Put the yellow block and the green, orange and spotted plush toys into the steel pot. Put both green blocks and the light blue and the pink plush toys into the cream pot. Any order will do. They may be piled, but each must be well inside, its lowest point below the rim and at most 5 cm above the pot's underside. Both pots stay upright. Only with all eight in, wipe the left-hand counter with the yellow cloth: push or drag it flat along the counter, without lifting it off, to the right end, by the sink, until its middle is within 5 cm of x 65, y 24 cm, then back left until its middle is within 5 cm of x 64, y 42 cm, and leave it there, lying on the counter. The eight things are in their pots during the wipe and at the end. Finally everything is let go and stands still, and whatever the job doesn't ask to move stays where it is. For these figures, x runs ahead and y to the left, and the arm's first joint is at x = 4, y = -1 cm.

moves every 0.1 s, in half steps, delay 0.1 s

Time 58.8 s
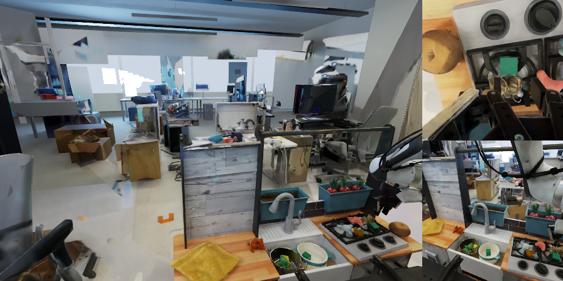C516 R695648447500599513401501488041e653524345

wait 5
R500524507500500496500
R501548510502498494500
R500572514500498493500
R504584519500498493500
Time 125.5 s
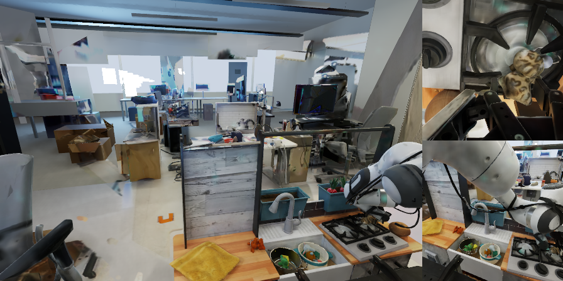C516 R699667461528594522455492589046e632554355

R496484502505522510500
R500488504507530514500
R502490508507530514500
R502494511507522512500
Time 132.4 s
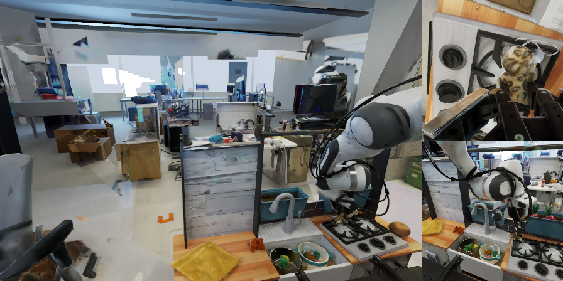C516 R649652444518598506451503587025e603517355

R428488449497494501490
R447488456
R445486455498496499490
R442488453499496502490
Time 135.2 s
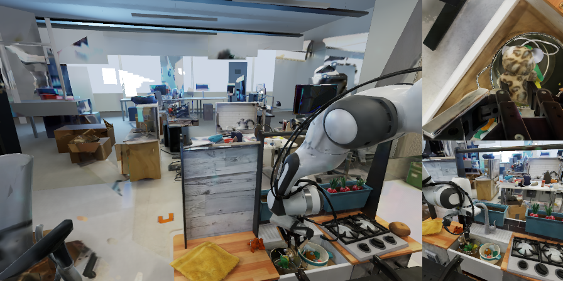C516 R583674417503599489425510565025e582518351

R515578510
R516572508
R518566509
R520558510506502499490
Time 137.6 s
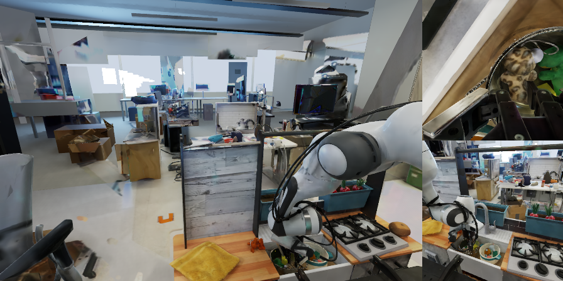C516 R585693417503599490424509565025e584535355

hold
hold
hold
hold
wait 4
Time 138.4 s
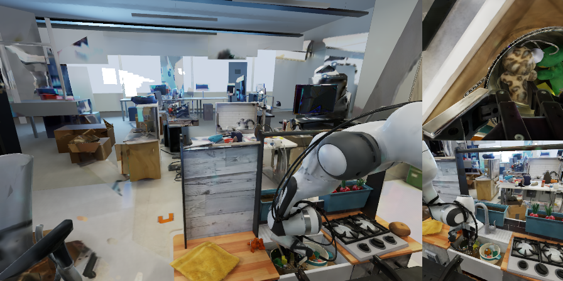C516 R585693417503599490425509565025e584535354

hold
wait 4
R499498497498500499514
R499498497498500499511
R499498497498500499511
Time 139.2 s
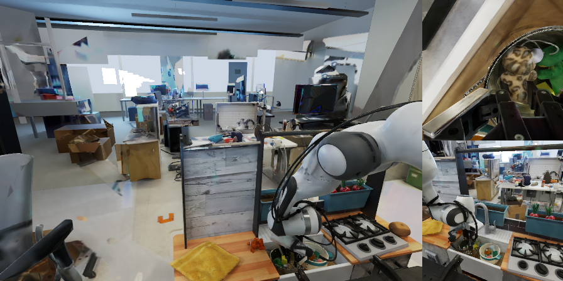C516 R585693417504599490425509565033e583535354

R499500497
R500500496
hold
hold
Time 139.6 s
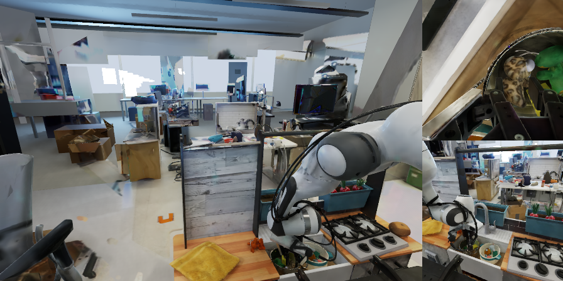C516 R585693417504599490425510565036e583534354

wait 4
R499476502
R498450506
R496410507501504498500
R491376506503508499500
R481352500506520494500
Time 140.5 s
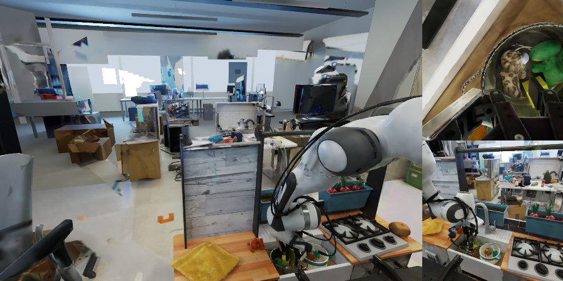C516 R585687419504599491426510566036e582530353

R473340490509530489500
R451350483513538487500
R431368477515542484500
R416408475514540485535
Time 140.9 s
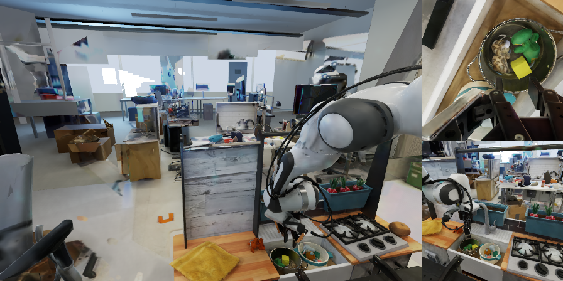C516 R580665422508600495437509577036e576515347

R411442479514536485535
R417470485513532487531
R422490492512530489521
R422500500512530489511
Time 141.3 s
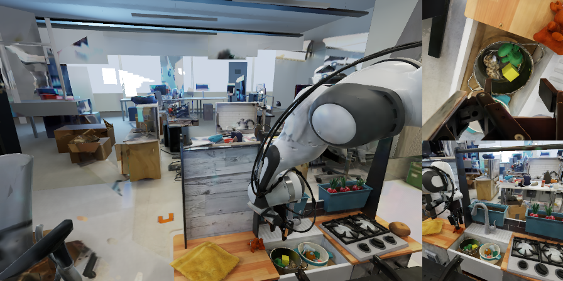C516 R564654419516599500454507589069e563508335

R421506509512528489500
R440512516508520491500
R443518533510518492500
R453522543510518492500
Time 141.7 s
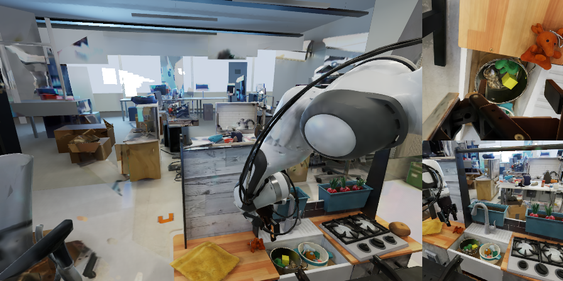C516 R553652417520598501467505594071e556510330

R457524548510518492500
R458524547508514491500
R464524541507510493500
R471526541506508494500
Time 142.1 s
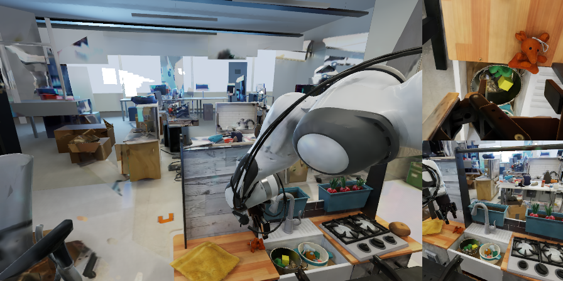C516 R548652421524597503476503597071e552514329

R480526539506506494500
R485524538505504496500
R488524537505504496500
R489524536503502495500
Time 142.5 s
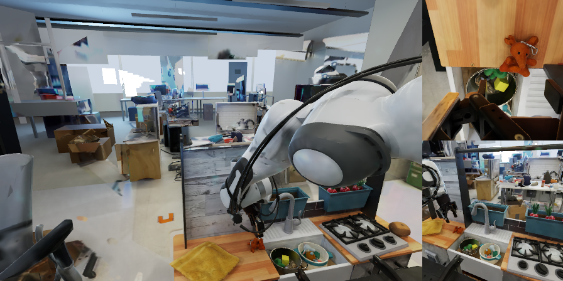C516 R546653424525597504480502598071e551518329

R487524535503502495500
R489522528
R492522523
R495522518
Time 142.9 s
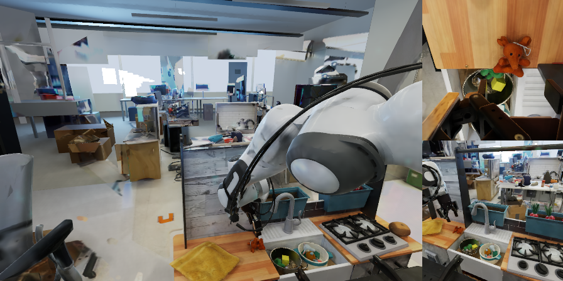C516 R545653426527596504482501598071e551521330

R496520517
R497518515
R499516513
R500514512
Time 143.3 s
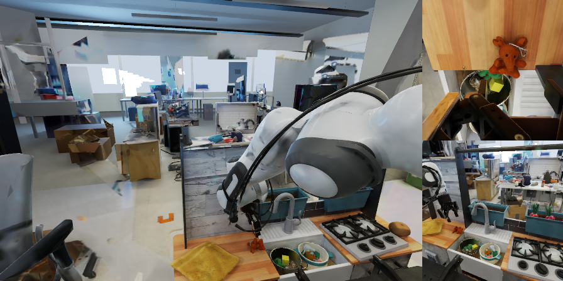C516 R544655428527596504482501598071e550523330

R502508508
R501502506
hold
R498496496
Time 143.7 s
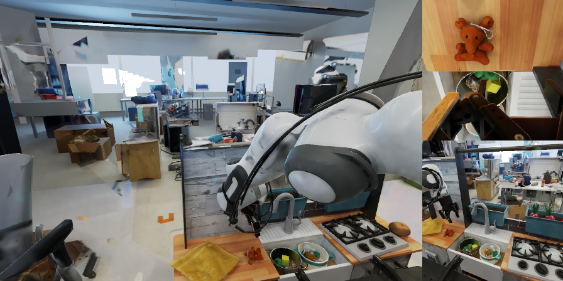C516 R544656429528596505482500598071e550525331

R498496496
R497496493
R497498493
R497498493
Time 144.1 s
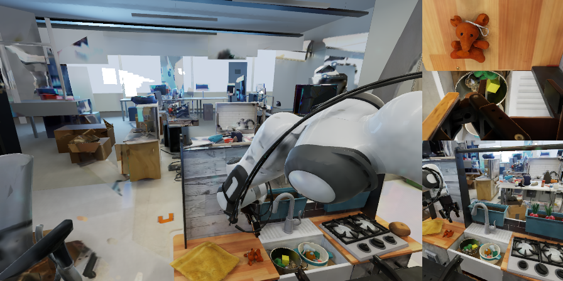C516 R544656429528596505481500598071e551525331

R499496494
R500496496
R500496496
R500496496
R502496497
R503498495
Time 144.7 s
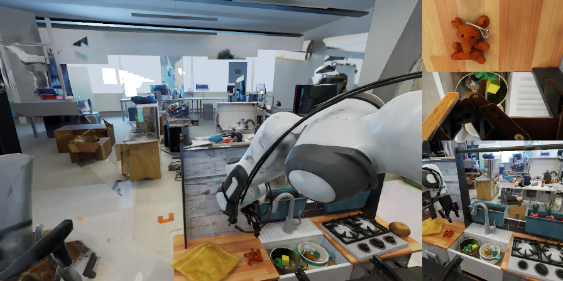C516 R544656429528596505481500598071e551525331

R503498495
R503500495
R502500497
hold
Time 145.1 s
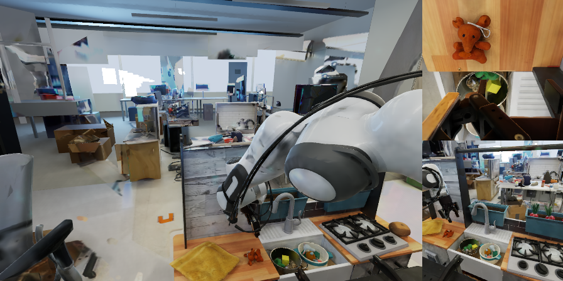C516 R544656429528596505481501598071e551524331

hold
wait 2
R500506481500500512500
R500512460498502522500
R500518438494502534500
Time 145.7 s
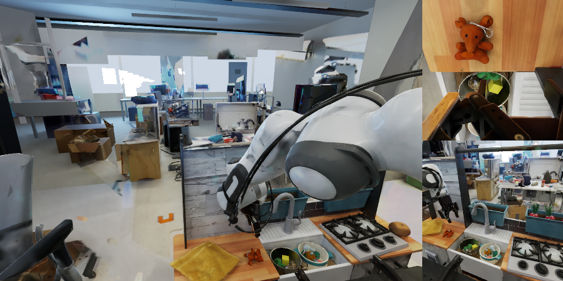C516 R544656427526596504482501598071e551523331

R499520423494502543500
R502528427495500542500
R505536437497500538500
R507548459498500525500
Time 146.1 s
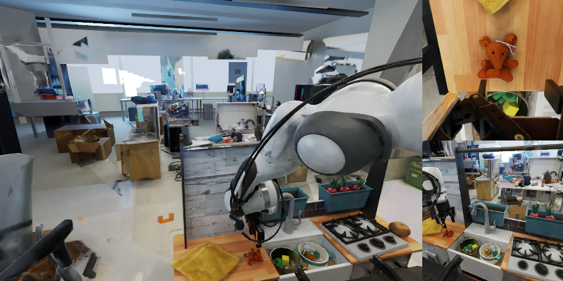C516 R543662416507600499483502599071e556516334

R509554479500500514500
R509554497503500507500
R507554507505500503500
R509554513505500503500
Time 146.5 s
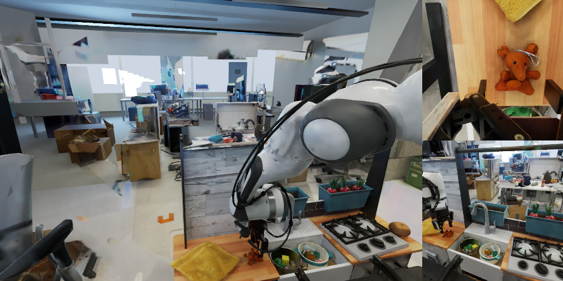C516 R543667411501600497483503599071e560516337

R508552517
R509548523506500502500
R507546526506500502500
R506542528506500502500
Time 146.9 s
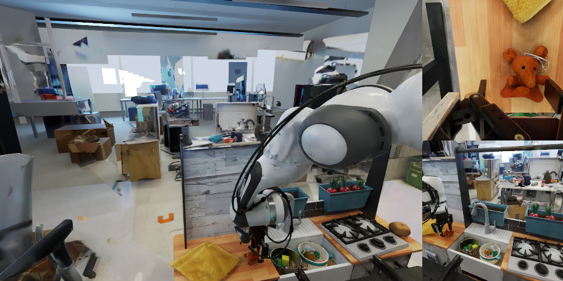C516 R543671409501600497483503599071e560518337

R506542528505500503500
R506542528505500503500
R506538528505500503500
R506534528506500502500
